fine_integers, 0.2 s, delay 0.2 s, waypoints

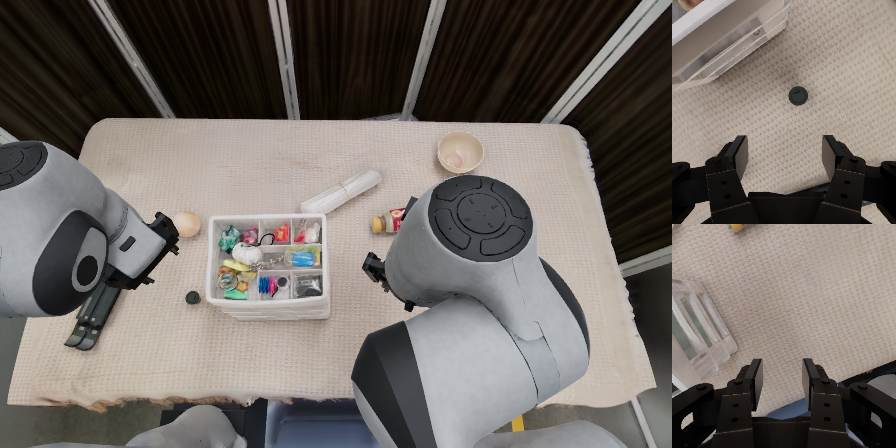R 258 -122 287, 5 0 -100, -42 -91 -2, 30. L 318 299 210, -3 1 -100, -84 54 3, 54. Camera 144 -26 842, 37 1 -93, 1 -100 -1
25838,-12187,28666,-30554,6778,-716,2993,31846,29921,20990,14998,-27337,-292,5401

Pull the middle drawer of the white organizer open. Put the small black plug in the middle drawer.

20769,-4231,25666,-30841,-6151,-1660,3025,29842,30404,11490,9585,-29112,-665,5400
